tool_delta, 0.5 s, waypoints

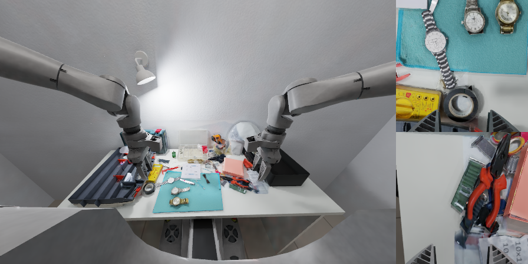R 291 447 364, 0 100 0, 4 0 100, 52. L -245 446 367, 0 100 0, 4 0 -100, 48. Base. Camera 585, 0 50 86, 100 0 0

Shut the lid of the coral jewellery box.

done
